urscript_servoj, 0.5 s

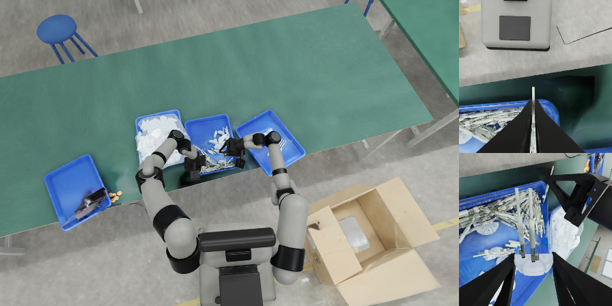R joints -12 6 -3 -82 -56 -87 -65, 449 23 124, -2 77 -64, -2 64 77, 39. L joints -59 25 -77 -53 -34 -68 -55, 372 157 63, -37 -4 -93, -5 100 -2, 3. Camera -49 16 1284, 39 -2 -92, -7 -100 -1
servoj([-0.2078, 0.0999, -0.0591, -1.4367, -0.9700, -1.5108, -1.1338]) # right
rq_move(144) # right
servoj([-1.0269, 0.4378, -1.3385, -0.9222, -0.5886, -1.1788, -0.9622]) # left
rq_move(247) # left

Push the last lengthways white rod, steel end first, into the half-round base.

rq_move(255) # right
servoj([-1.1405, 0.6476, -1.4042, -1.3455, -0.5659, -0.9643, -0.7944]) # left
rq_move(255) # left
